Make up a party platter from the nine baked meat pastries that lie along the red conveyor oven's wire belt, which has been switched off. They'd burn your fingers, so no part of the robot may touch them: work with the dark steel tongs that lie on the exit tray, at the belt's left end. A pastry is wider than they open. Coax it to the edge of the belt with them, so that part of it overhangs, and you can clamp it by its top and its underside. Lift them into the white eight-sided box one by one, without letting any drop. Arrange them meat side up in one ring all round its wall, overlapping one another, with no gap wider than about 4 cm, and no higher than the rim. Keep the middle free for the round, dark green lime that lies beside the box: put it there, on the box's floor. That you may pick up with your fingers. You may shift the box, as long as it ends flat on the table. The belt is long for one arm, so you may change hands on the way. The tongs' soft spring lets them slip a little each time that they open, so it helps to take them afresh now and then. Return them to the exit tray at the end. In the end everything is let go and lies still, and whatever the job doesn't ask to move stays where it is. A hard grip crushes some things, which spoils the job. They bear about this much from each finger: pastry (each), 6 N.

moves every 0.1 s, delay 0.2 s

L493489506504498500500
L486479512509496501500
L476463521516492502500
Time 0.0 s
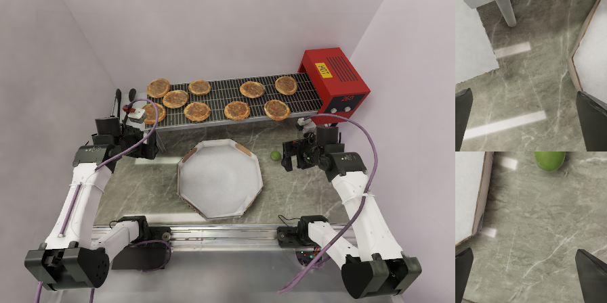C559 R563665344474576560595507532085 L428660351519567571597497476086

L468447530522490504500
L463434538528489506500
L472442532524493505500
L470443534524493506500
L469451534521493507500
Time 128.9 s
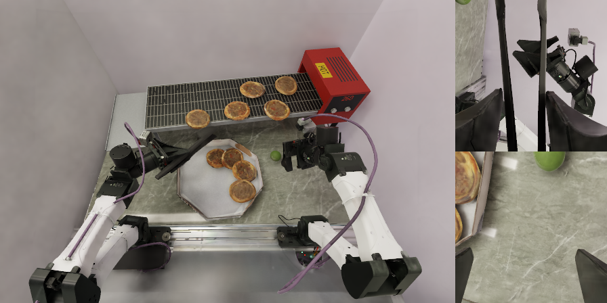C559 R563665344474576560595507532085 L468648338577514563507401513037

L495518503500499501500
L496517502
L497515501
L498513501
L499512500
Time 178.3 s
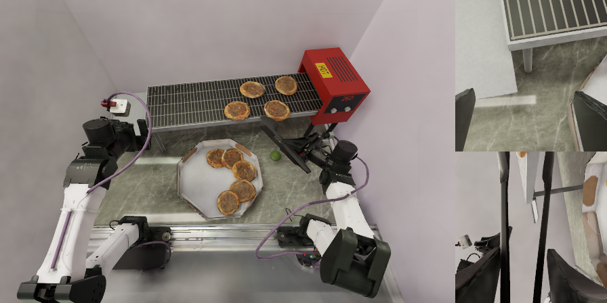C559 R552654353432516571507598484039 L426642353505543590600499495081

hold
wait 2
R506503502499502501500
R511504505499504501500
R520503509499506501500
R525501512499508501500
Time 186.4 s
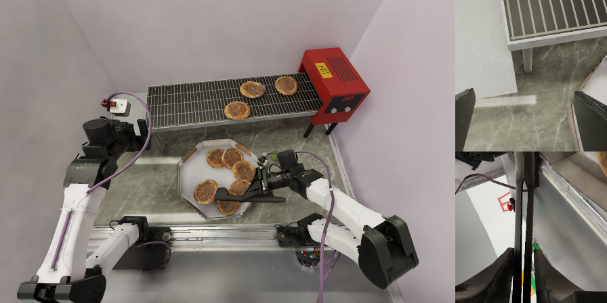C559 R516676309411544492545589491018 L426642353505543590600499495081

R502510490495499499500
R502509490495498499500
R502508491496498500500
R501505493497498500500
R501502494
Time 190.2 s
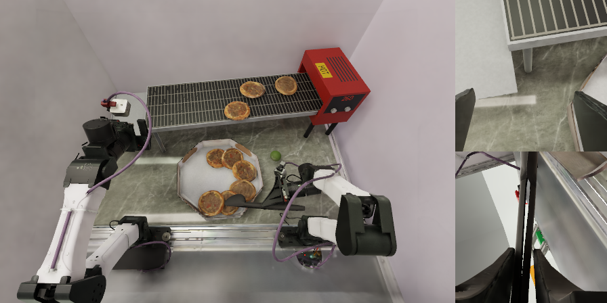C559 R534678308405531494531595492015 L426642353505543590600499495081

R501439545491513487492
R499441541487517483486
R498443539485519482486
R496444538484523482486
R496445539485527483490
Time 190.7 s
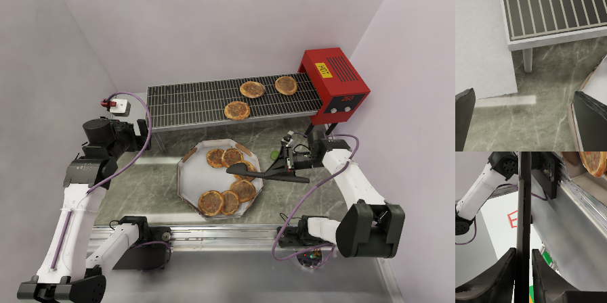C559 R533654327409540505540591491014 L426642353505543590600499495081

R495448542485530485490
R494451545485532487490
R494456550486534489490
R493459553488535490490
R493463557490537492490
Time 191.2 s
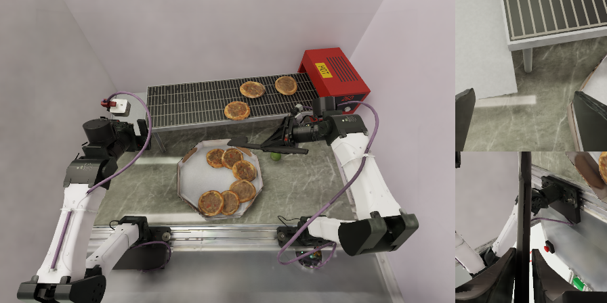C559 R528631341418553522547584473014 L426642353505543590600499495081

R493465560491538494490
R494473560493536496490
R496479559494534497490
R498484554496531498490
R498486554498530498490
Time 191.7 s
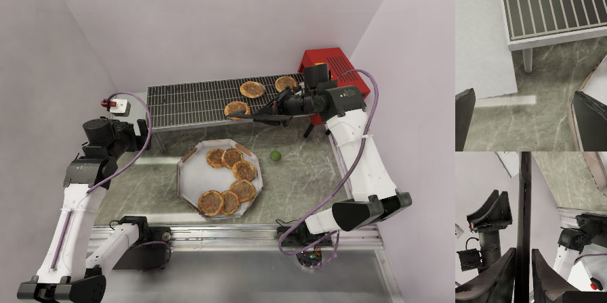C559 R521619358431561540540577451014 L426642353505543590600499495081

R498488554499529499490
R497488555500529499490
R498491554501527499490
R500493550502525499490
R503494543502522499490
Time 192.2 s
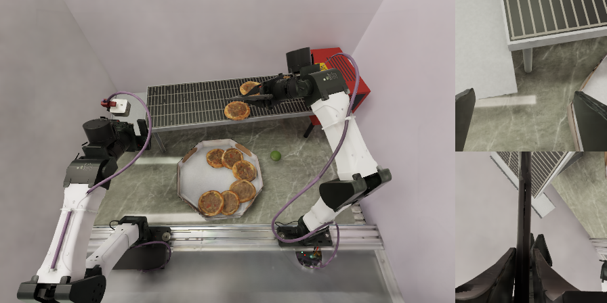C559 R515617375443564551527574438014 L426642353505543590600499495081

R506493537503520499490
R506490531504518500490
R507490526504516499490
R507490523505514499490
R507489522505513499490
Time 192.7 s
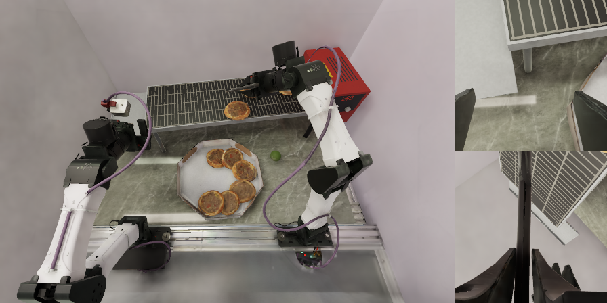C559 R513619385451566557519572433014 L426642353505543590600499495081

R508491521505513499490
R507490521505512499490
R507490521505512499490
R507489518505511499490
R508489515505510499490
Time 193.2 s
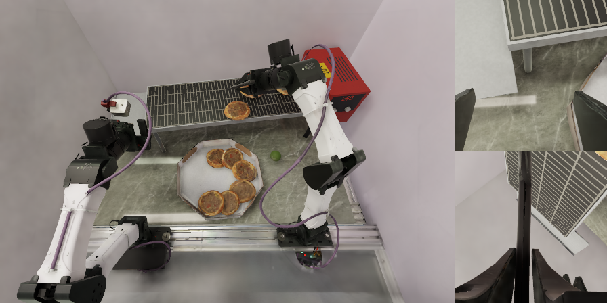C559 R512620389454566559515572432014 L426642353505543590600499495081

R509489512505509499490
R510488510505509499490
R510488511505508499490
R510488511505508499490
R509489510505507499490
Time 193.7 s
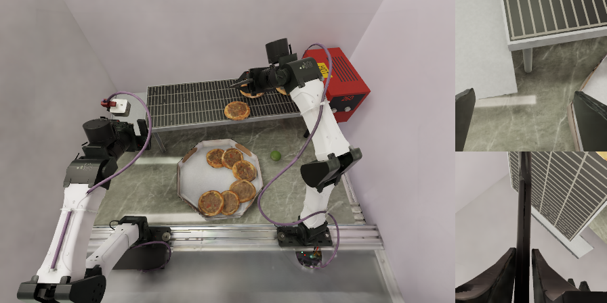C559 R511620390455566560514571431014 L426642353505543590600499495081

R507495508503506499490
R505499506502504499490
R503499504502502499490
R501498502
R500498501
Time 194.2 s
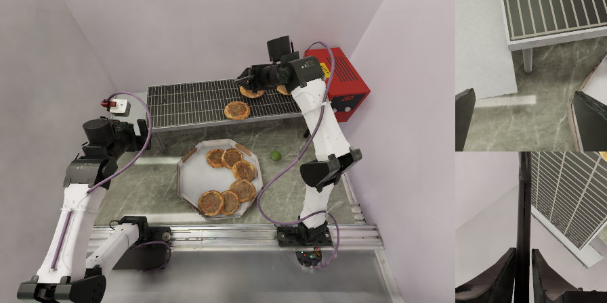C559 R514618392460565565510573433014 L426642353505543590600499495081

hold
hold
hold
hold
hold
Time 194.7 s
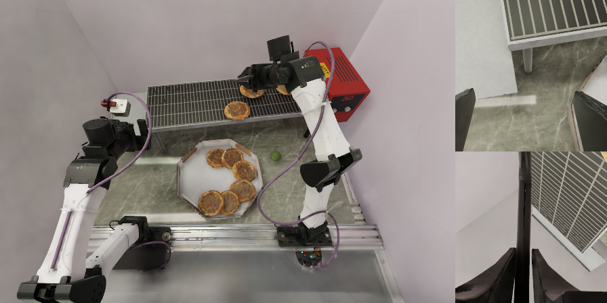C559 R514617393460564566510575434014 L426642353505543590600499495081

R500501498
R500500498
R500499498
R500498498
R500497498
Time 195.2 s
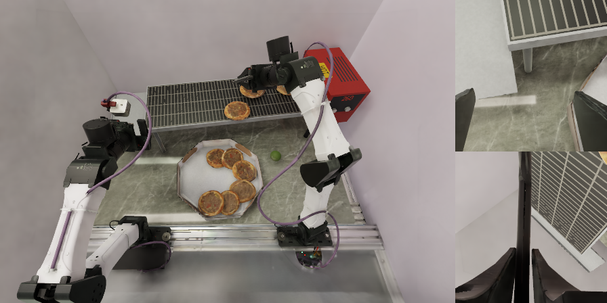C559 R514618393460564565510574433014 L426642353505543590600499495081

R500497498
R500497498
R500497498
R500497498
R500506499498500500490
R500514500495500500490
R500524501492500499490
R500529502491500499490
R500535504489501499490
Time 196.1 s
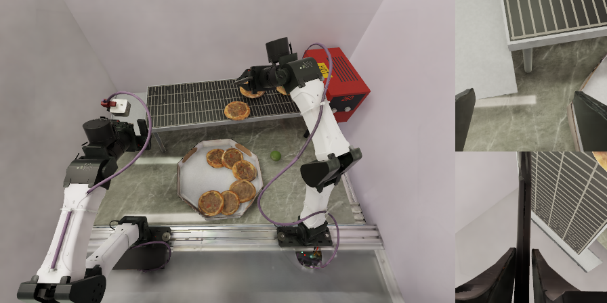C559 R513620393460566564511572432014 L426642353505543590600499495081

R500539504488501499490
R501535505489501499490
R501534506489502499490
R502533506489502499490
R502537506488502498490
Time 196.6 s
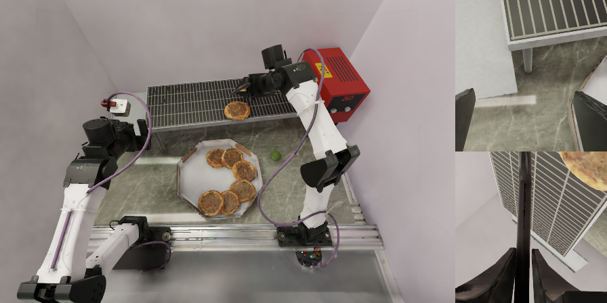C559 R513629392461572557513566426014 L426642353505543590600499495081

R503537501488502498490
R505534496488503497490
R506528490488503497490
R508524485488503497490
R509522478488503497490
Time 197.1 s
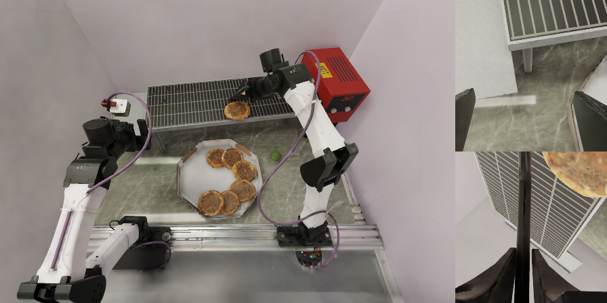C559 R512633392460574554514563424014 L426642353505543590600499495081

R510521471487503497490
R509517468488503497490
R509514469490503497490
R506513472491503498490
R505512475491502498490
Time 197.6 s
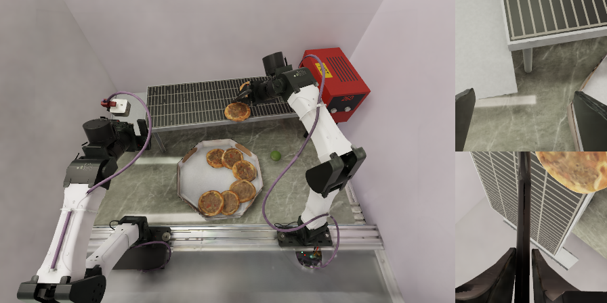C559 R514633386460575554513562423014 L426642353505543590600499495081

R503512480492502498490
R503512485492502498490
R503513488492502498490
R502513489492502497490
R502508491494502498490
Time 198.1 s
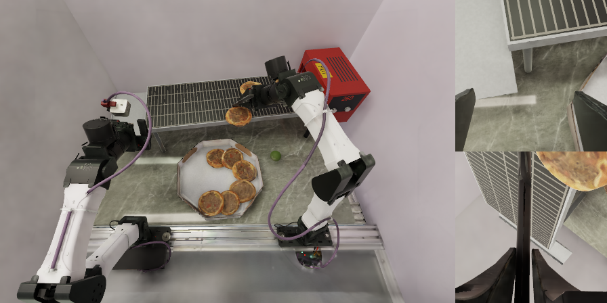C559 R515632382460575553513562423014 L426642353505543590600499495081

R502503492495502499490
R501495496498502500490
R500488500501502500490
R500477502506502501490
R500469505510502502490
R502461497514501503490
R504449490518500504490
R507443474521496508490
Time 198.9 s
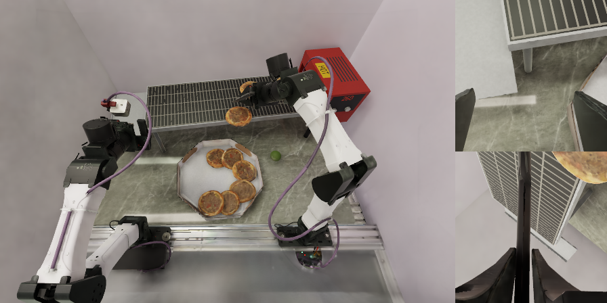C559 R515627382459571557512566426014 L426642353505543590600499495081

R510447462520492510490
R510463458518489511490
R506471461516486512490
R502483478512489509490
R499492482512487508490
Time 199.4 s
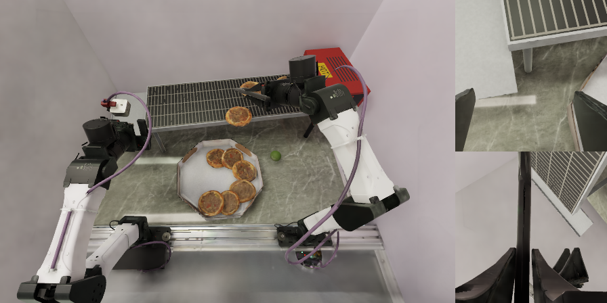C559 R519608366446550568508583445014 L426642353505543590600499495081

R497498482514485508490
R498512478515482508490
R498513475518481509490
R495517479520480508505
R493523484520481507500
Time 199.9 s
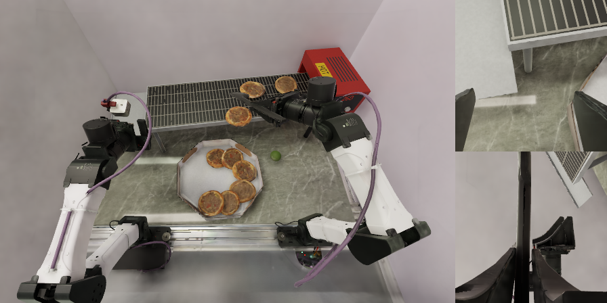C559 R521612356432535564507590458014 L426642353505543590600499495081

R493522490517483505500
R494526493515485504508
R496526493515486503500
R498531492515486502500
R499535493513488500514
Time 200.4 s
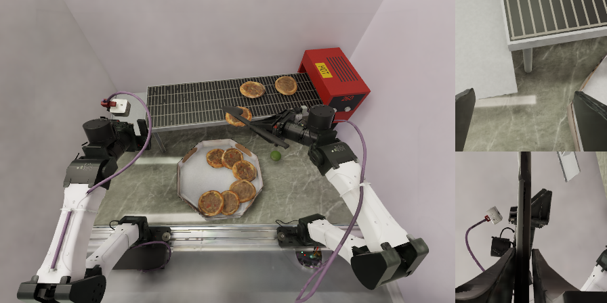C559 R520625349419522554508596473014 L426642353505543590600499495081

R499536494512490499507
R498530496510492499500
R499528498508495500506
R499525502506497500509
R500523504504498500507
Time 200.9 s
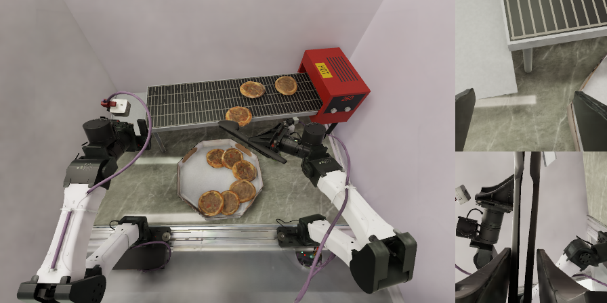C559 R520641346413518547511598483024 L426642353505543590600499495081

R502520507503500500507
R504518509502501500507
R505518510500502500505
R505517510
R503513508
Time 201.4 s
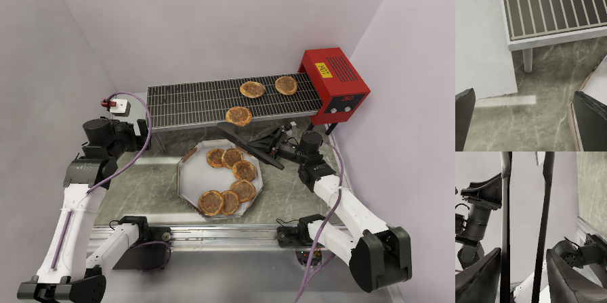C559 R521647346413515548511599488038 L426642353505543590600499495081

R504512508
R504512508498501500500
R506514509498502500500
R506516509497503500500
R505514509497502500500
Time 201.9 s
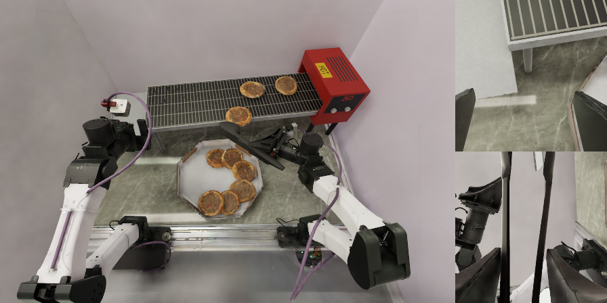C559 R522649347414514549510599489038 L426642353505543590600499495081

R503510508497501500500
R502508507497501500500
R502508506497501500500
R502508505497501500500
R502508505497501500500
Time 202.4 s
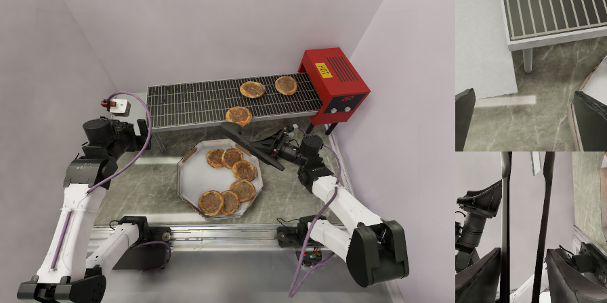C559 R523651348415514550510599490038 L426642353505543590600499495081

R501508504496500500500
R500506503
R500502501
hold
R500498499
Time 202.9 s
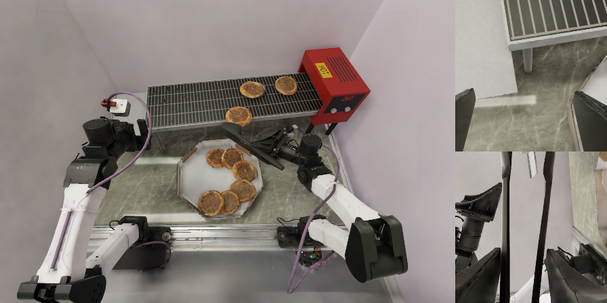C559 R523653349415516551510599487038 L426642353505543590600499495081

R500498499
R500498500
R500498500
R500498500
hold
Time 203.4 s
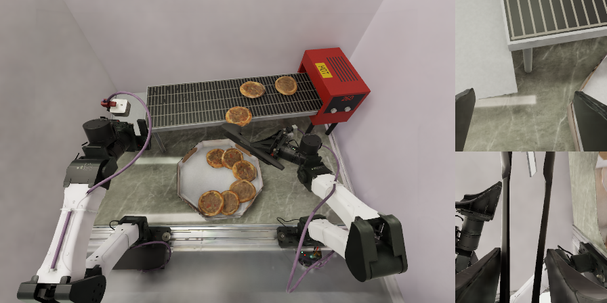C559 R524653349415515550510599487038 L426642353505543590600499495081

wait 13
R504500503500503500500
R509501506501505500500
R517502510501509499500
R522503514500511499500
R523505514499512499500
R522507513498512499500
R516509510498510499500
R512509508498508499500
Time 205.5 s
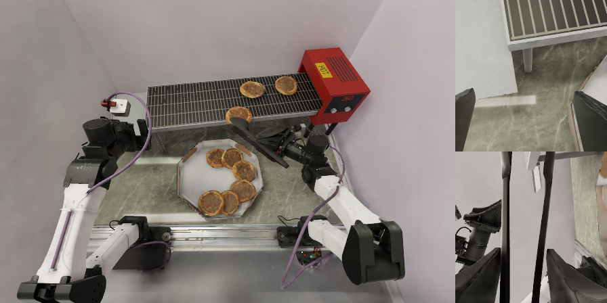C559 R531651354421514560508599488038 L426642353505543590600499495081

R507510505497505499500
R505511503497504499500
R503510502497503500495
R503508501497502500495
R503507501497502500488
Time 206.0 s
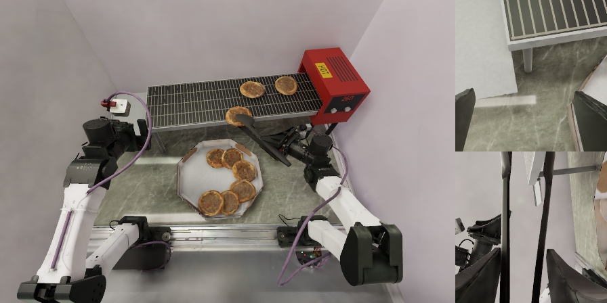C559 R533651355424514563508599488037 L426642353505543590600499495081

R502506501498502499491
R502504501498502499488
R501503501498502499493
R501501501499502500489
R501500502500502500492
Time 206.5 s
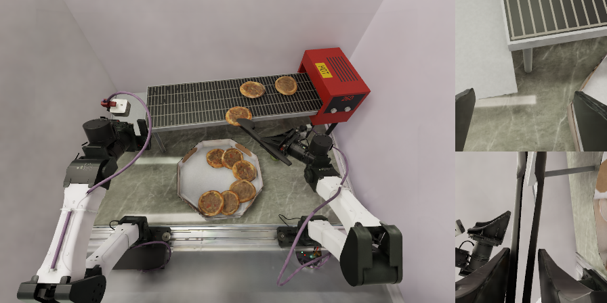C559 R533651355424515563508599486021 L426642353505543590600499495081

R501498503500502500494
R501497503
R501495503
R501494503
R501488503501501499506
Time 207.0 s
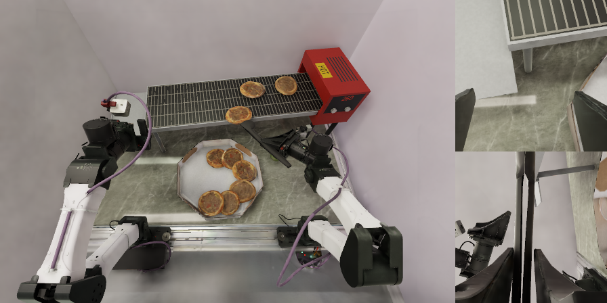C559 R533651355424516563508599485018 L426642353505543590600499495081

R501482503
R501476503
R501474502
R501483502
R501493502
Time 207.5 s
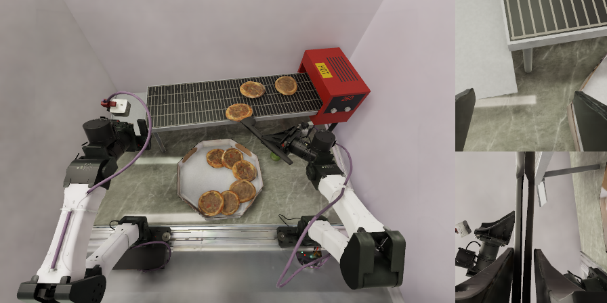C559 R533645355424515563508599486018 L426642353505543590600499495081

R501500502
R501502502
R501500503
R501499503
R501499502
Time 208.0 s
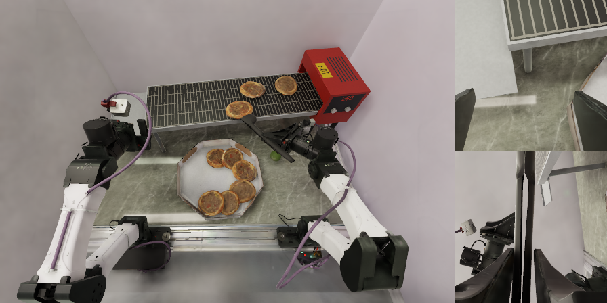C559 R533643355424516563508598485018 L426642353505543590600499495081

R501499502
R501499502
hold
hold
hold
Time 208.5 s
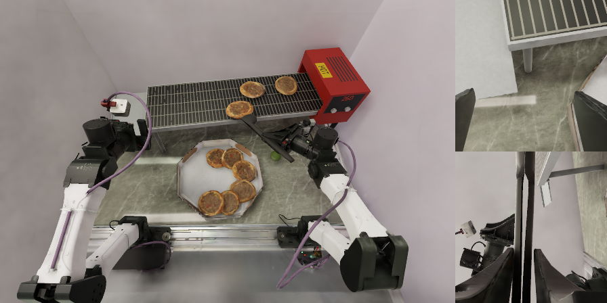C559 R533643355425516564508598485018 L426642353505543590600499495081

hold
hold
hold
hold
hold
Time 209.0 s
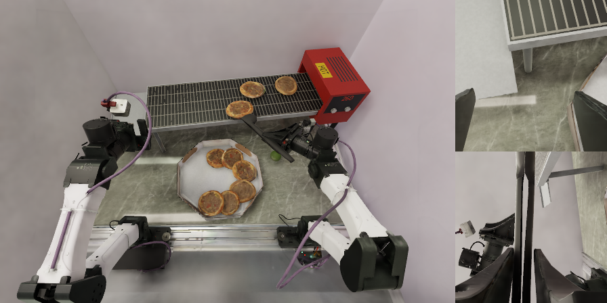C559 R534643355425516564509599486018 L426642353505543590600499495081

hold
R494496492503496500500
R489492483506492499500
R482490473509486498500
R476489463512481497500
R471495455511476497500
R470502453510474496500
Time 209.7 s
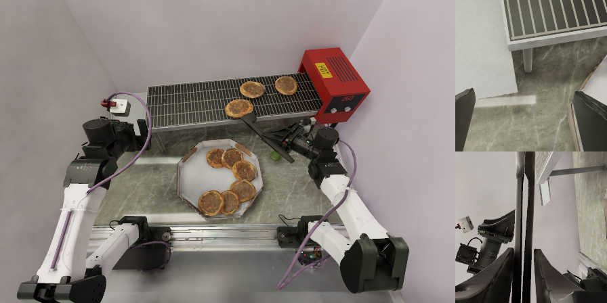C559 R531641352422513561511599492018 L426642353505543590600499495081

R471514454506474496500
R472524456503475496500
R473535459498476495500
R475544461494477495500
R477551464490479494500
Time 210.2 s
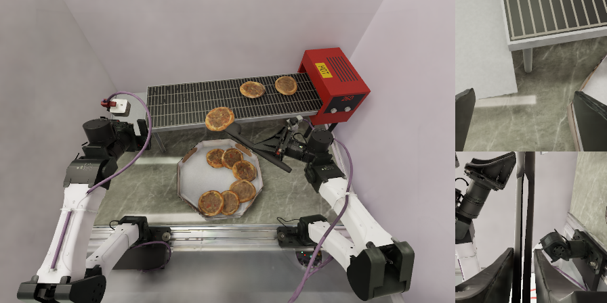C559 R521641339408511538515598508018 L426642353505543590600499495081

R479555465488480494500
R480554464487481493500
R481553464486482493500
R483552462485483493500
R485552461484483493500
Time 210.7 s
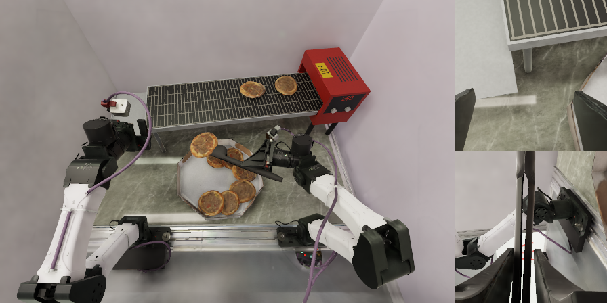C559 R512657329403521515522598503018 L426642353505543590600499495081

R491540467487487494500
R492535470489489494500
R493531472491491494500
R493531473490492493500
R494533477490494492500
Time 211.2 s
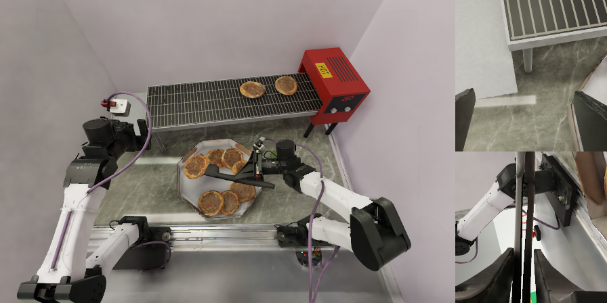C559 R507667323404528502528596498018 L426642353505543590600499495081

R495531481491497492500
R496529483492498492500
R497526483492498492500
R498524484493498493500
R499523485493499493500
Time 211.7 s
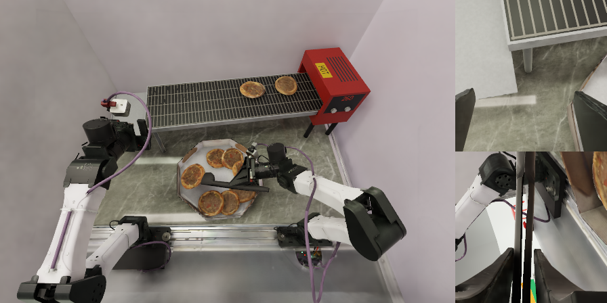C559 R504673320406534498534594495018 L426642353505543590600499495081

R499523485493498493500
R498522485493498493500
R499520485493498494500
R501516485494498495500
R502512487494498496500
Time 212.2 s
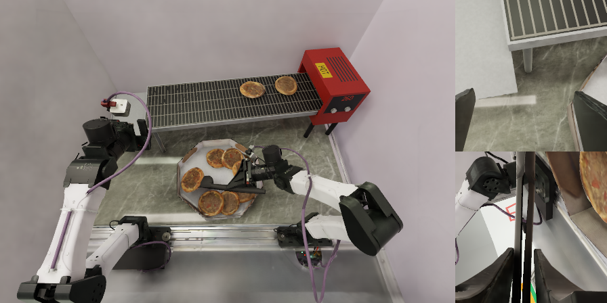C559 R502678319408539497539592493018 L426642353505543590600499495081

R503511487494498497500
R503510486494498497500
R503510486494498497500
R503510487494498497500
R504510489494499497500
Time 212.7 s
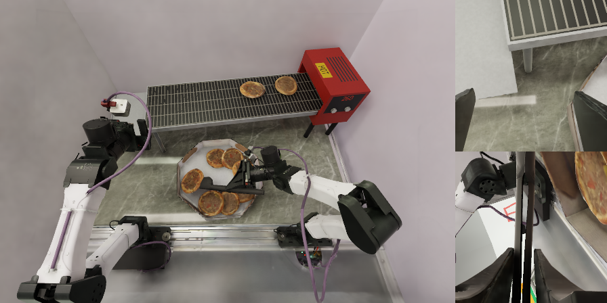C559 R501678318408540496540592493018 L426642353505543590600499495081

R504508492495500498500
R502504495497500499500
R501501497
R499498499
R499497500
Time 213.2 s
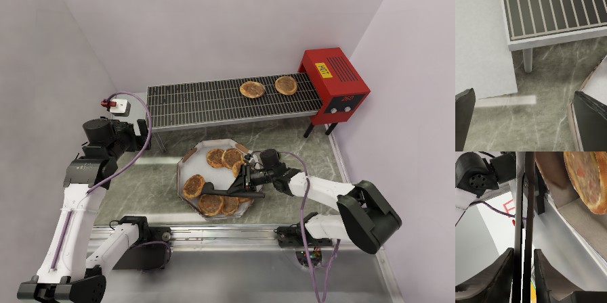C559 R503681316409542494542590489018 L426642353505543590600499495081

R500498500
R500498501
R500498501
R500498501
R500498501
R500498501
R500498501
R500498501
R500498501
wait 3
R498502499
R497506497
R497509496
R496513495
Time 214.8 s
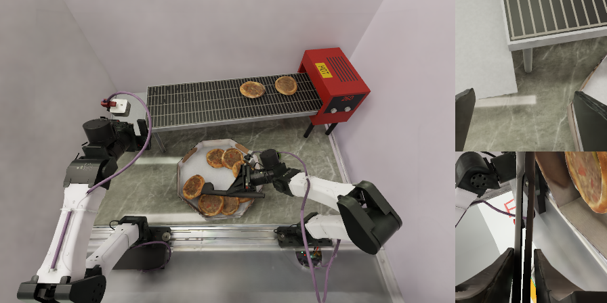C559 R502681316409541495542590490018 L426642353505543590600499495081

R496514497499500499514
R497514500499500499512
R502510501499501499509
R506506500
R512505498
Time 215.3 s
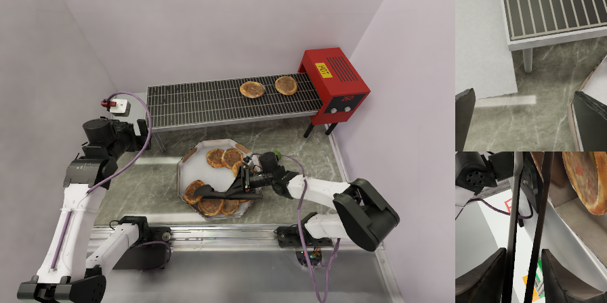C559 R502684314409540493541591490030 L426642353505543590600499495081

R516503496
R520503495
R522505492
R525506490498498497500
R527506488498498497500
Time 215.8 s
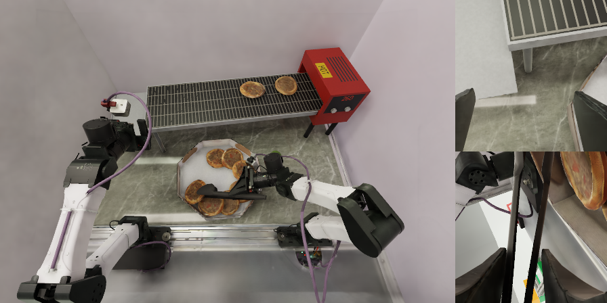C559 R506682314408539496539592490030 L426642353505543590600499495081

R527501487498497498500
R527496485497497500500
R521487487498497504489
R515479490498498507489
R507468504500501504488
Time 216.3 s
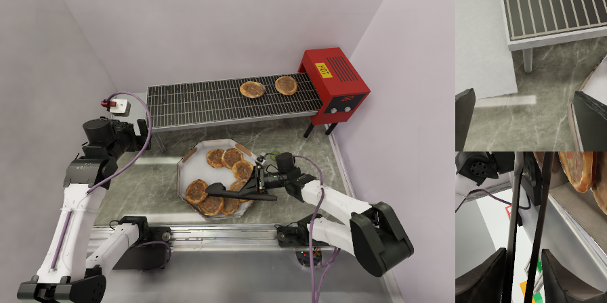C559 R515679314407537499537593493027 L426642353505543590600499495081

R501461517501505501494
R497453531502509497491
R495449539503513496494
R498452543501517493493
R500456544499519492493
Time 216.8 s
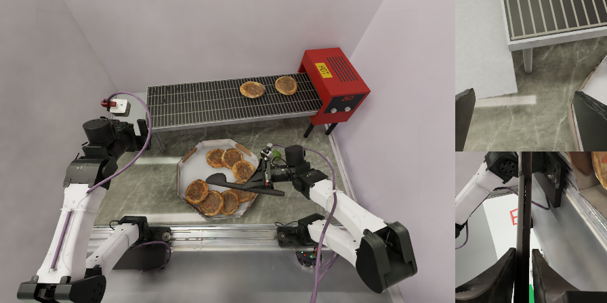C559 R515662319405530505531595501014 L426642353505543590600499495081

R502458546497521491492
R504461547495522491490
R506464549493524491490
R508465550493525491490
R510467552492526492490
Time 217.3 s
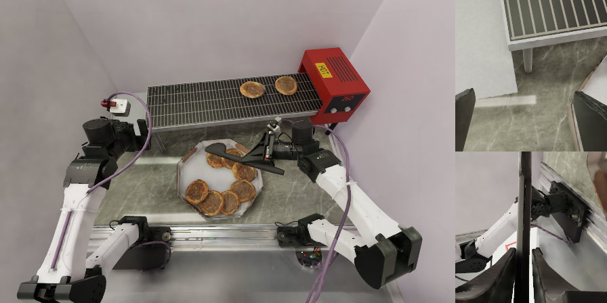C559 R514640334409533524534594500014 L426642353505543590600499495081

R512469554492527492490
R514473557490528493490
R515476559490529493490
R516483558489527494490
R517488556490526495490
